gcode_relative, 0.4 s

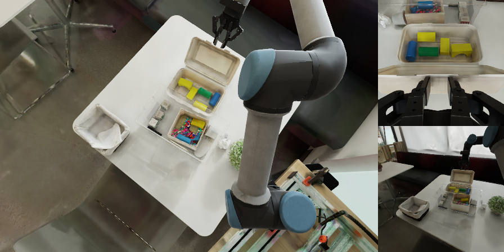R 617 -256 159, -25 66 -70, 94 35 -1, 24. Camera 274 197 945, 19 -16 -97, -64 -77 0

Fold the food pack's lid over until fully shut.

G91 G1 X0.2 Y-0.1 Z-0.6 A0.0 B0.0 C0.0 S24.6
